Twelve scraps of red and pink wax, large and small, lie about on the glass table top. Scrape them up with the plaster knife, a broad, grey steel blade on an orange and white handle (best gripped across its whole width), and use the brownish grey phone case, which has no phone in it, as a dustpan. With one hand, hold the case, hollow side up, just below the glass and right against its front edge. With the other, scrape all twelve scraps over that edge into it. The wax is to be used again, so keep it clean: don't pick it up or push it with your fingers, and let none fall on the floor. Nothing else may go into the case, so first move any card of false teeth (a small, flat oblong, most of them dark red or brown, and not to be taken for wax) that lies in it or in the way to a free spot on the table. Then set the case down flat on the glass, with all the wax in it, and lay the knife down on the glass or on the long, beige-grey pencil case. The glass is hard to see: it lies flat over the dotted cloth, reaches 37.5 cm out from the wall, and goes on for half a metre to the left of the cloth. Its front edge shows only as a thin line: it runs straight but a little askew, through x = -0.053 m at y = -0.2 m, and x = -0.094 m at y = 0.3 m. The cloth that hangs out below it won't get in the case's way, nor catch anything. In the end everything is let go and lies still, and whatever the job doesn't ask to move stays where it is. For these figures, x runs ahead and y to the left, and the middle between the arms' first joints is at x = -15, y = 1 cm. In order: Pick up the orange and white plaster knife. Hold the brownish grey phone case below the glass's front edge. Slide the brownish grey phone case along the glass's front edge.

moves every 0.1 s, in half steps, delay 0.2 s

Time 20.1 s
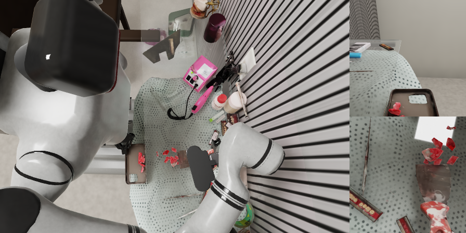C578 R528669256500600500479500598038e501593212 L449695257510537408400501490002e426626367

R428510473498510510490
R426512477498510510490
R426512477498508510490
R426510481498506510490
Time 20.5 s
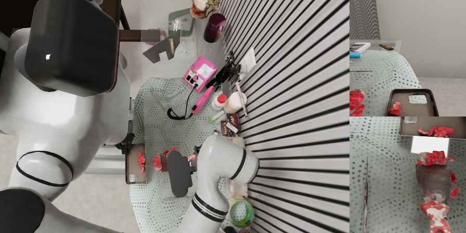C578 R513672251494600499487500599038e496597206 L449695257510537408400501490002e426626367

R426510481498506510490
R444500489500502508490
R460490495500500506490
R486466500
